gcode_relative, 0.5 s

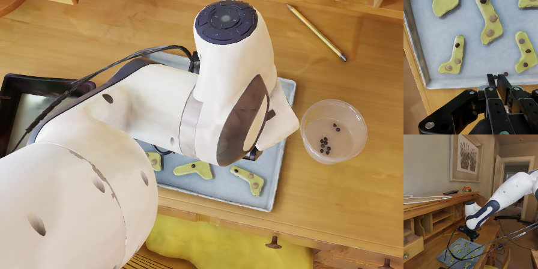R 623 -93 67, -2 -22 -97, 98 -19 2, 6. Camera 323 -14 843, 36 3 -93, 8 -100 0

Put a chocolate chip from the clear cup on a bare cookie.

G91 G1 X-18.9 Y57.3 Z-36.0 A0.6 B0.2 C5.6 S0.0
